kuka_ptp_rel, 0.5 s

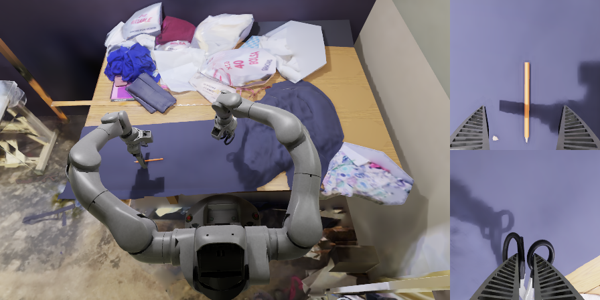R joints 22 -13 -124 -71 14 4 64, 609 -34 136, 18 -5 -98, 52 85 6, 21. L joints -23 52 141 -72 -36 9 -58, 544 399 49, 1 -8 -100, -100 -10 0, 119. Camera -133 -15 1285, 49 -1 -87, -2 -100 -1

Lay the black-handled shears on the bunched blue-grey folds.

R: PTP_REL {A1 1.78, A2 -23.71, A3 -8.30, A4 3.00, A5 -10.02, A6 23.94, A7 -4.73}
R: GRIP(0.0)
L: GRIP(119.1)
